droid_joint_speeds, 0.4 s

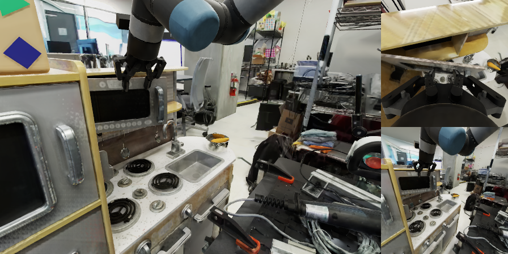R joints -181 -72 106 -157 -97 11, 679 87 390, 55 -14 -82, -25 -97 0, 51. Camera 198 403 473, 61 -71 -35, -75 -66 3

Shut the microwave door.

[-0.08, 0.08, -0.06, -0.12, 0.15, -0.22, 0.39]
